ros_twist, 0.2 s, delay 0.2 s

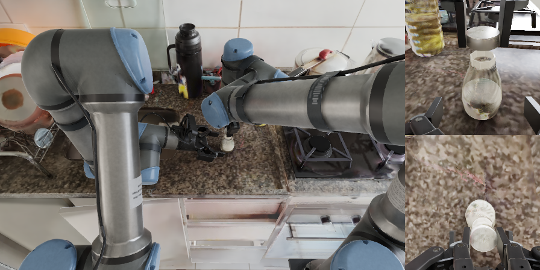R 466 -76 102, 0 0 -100, -98 -18 0, 31. L 461 -55 28, 16 -91 -38, -98 -18 0, 87. Camera -114 1 758, 65 1 -76, 1 -100 -1

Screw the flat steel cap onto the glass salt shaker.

right_twist: {linear: {x: 0.001, y: -0.001, z: -0.007}, angular: {x: 0.00, y: 0.00, z: 0.00}}
right_gripper: {position: 0.000}
left_twist: {linear: {x: 0.007, y: -0.019, z: -0.004}, angular: {x: 0.00, y: 0.00, z: 0.00}}
left_gripper: {position: 0.088}
